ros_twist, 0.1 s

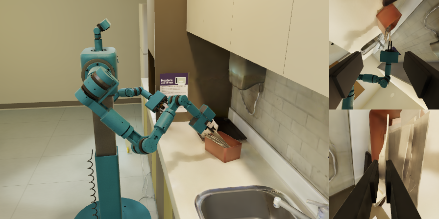R 625 -227 177, 65 26 -71, -66 -28 -70, 8. L 408 114 191, 53 -82 -22, 71 28 64, 54. Camera 125 -1769 884, 13 93 -34, 99 -14 0

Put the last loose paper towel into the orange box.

right_twist: {linear: {x: -0.008, y: -0.003, z: -0.005}, angular: {x: 0.00, y: 0.00, z: 0.00}}
right_gripper: {position: 0.000}
left_twist: {linear: {x: 0.000, y: 0.000, z: 0.000}, angular: {x: 0.00, y: 0.00, z: 0.00}}
left_gripper: {position: 0.054}
